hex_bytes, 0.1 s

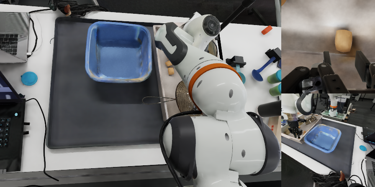R 285 806 479, -7 93 35, -98 0 -19, 36. Camera 855, 15 96 24, 99 -16 0

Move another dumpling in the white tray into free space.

86C79F7DF813857853986
